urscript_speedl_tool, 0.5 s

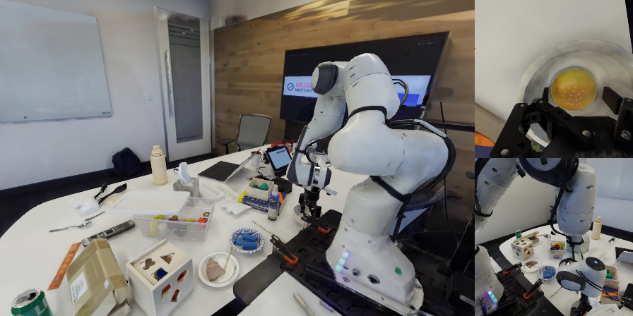R 379 630 888, -1 100 -1, 29 0 -96, 81. Camera 658, 1 34 94, 100 -3 0

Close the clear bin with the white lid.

speedl(in_tool([-0.003, 0.000, -0.104, 0.00, 0.00, 0.00]), a=5)
rq_move(20)
